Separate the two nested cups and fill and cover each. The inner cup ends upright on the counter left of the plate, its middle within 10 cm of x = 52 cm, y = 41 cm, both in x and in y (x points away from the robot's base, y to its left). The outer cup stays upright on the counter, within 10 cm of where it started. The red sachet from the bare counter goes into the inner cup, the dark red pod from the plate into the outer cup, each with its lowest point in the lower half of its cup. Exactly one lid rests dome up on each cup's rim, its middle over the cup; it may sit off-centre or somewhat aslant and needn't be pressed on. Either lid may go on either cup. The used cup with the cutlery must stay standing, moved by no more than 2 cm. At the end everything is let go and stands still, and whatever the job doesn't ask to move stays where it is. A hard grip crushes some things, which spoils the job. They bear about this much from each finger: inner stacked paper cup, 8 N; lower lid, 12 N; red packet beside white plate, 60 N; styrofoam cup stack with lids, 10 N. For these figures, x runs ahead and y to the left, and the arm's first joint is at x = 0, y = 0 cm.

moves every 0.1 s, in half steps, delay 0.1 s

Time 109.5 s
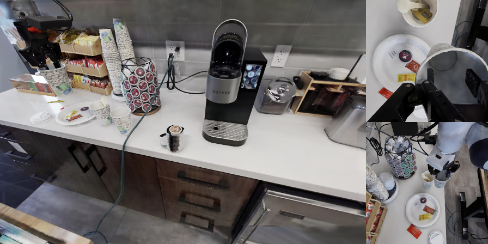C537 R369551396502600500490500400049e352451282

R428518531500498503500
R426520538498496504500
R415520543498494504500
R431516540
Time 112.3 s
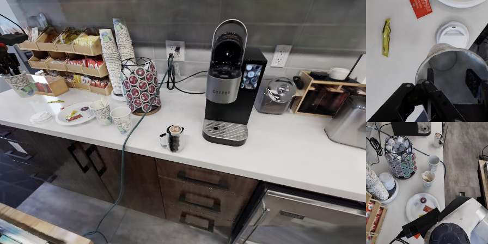C537 R296566424498600502528502404049e348464320

R436536540496496496500
R438546542496496496500
R439552540496496496500
R442570537496494496500
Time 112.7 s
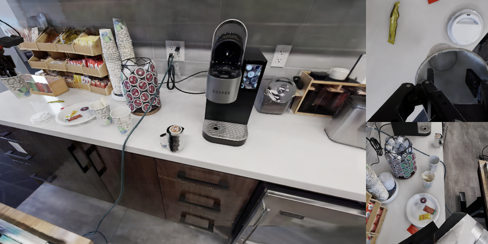C537 R286571428498600502534502406049e345470328

R448584535495494494500
R463574531497496494500
R475576529497498494500
R483572526500498494500
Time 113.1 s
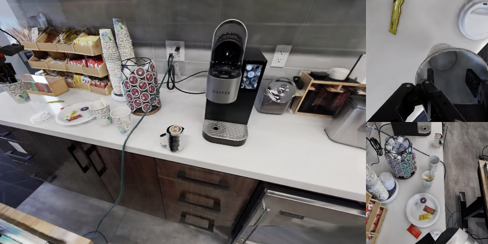C537 R280580430498600499538500408049e343476334

R489564524
R493558522
R496552520
R498544518
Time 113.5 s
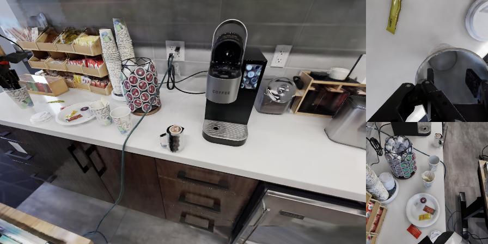C537 R279588431498600499540500408049e342480337

R498540518
R497532517502504496500
R498532515502504496500
R498532515503504494500
